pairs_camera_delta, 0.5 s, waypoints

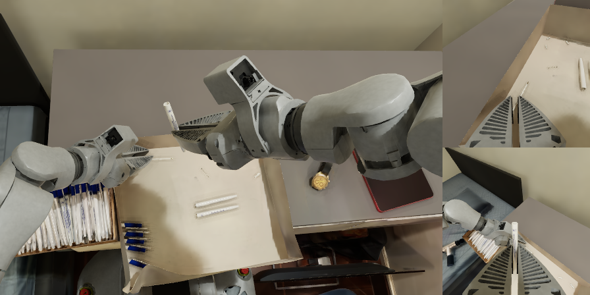R -64 -24 606, -64 -1 77, 60 -62 50, 8. L -182 20 886, 36 -5 93, 60 77 -19, 11. Camera 881, 15 -36 -92

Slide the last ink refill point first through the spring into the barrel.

R: position x=+0 y=+0 z=+0 grip=-4 | L: position x=+1 y=+4 z=+13 rotation rx=-0.1 ry=+0.7 rz=-0.2 grip=+2
